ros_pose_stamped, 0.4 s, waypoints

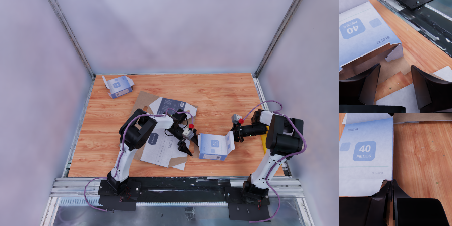R 280 -226 44, -1 92 -39, 98 -6 -17, 2. L 209 -60 31, -58 -79 -21, -81 59 0, 62. Camera -146 34 953, 53 5 -85, 6 -100 -2
right_pose: {position: {x: 0.2805, y: -0.2263, z: 0.0436}, orientation: {x: -0.638, y: -0.534, z: -0.353, w: 0.427}}
right_gripper: {position: 0.0025}
left_pose: {position: {x: 0.2090, y: -0.0604, z: 0.0309}, orientation: {x: 0.353, y: -0.694, z: 0.283, w: 0.560}}
left_gripper: {position: 0.0617}

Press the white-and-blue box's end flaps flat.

right_pose: {position: {x: 0.2824, y: -0.2264, z: 0.0445}, orientation: {x: -0.637, y: -0.533, z: -0.358, w: 0.427}}
right_gripper: {position: 0.0000}
left_pose: {position: {x: 0.1852, y: -0.0837, z: 0.0231}, orientation: {x: 0.341, y: -0.691, z: 0.269, w: 0.578}}
left_gripper: {position: 0.0611}
